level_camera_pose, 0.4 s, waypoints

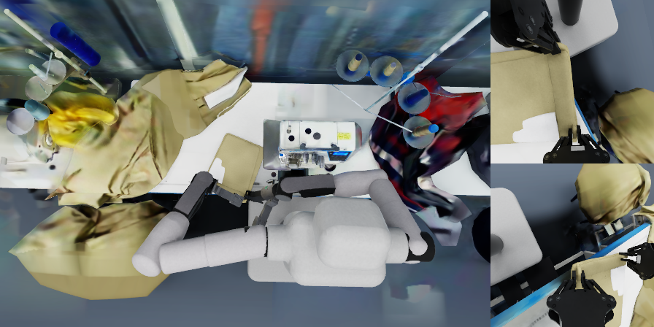R 4 1382 62, -53 85 -7, -80 -47 36, 9. L -162 1391 108, -6 100 2, -43 -1 -90, 9. Camera 1416, 0 99 15, 100 0 0
R501846265447585493420453536009 L459848277494600502457499410009

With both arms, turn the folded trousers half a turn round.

R499845263444583492422452540000 L458848277494600503454500411000
